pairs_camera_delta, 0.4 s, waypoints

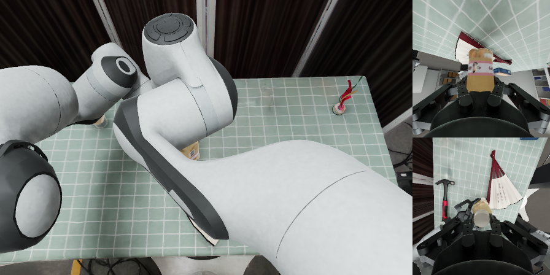R -56 -21 692, -1 39 92, 22 90 -38, 37. L -56 27 800, 63 75 22, 69 -66 29, 58. Camera 890, 0 -39 -92

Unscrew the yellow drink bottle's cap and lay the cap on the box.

R: position x=+132 y=+43 z=-8 rotation rx=+0.0 ry=+9.0 rz=+19.2 grip=-37 | L: position x=-118 y=+62 z=-31 rotation rx=+0.4 ry=-7.6 rz=-16.2 grip=-39
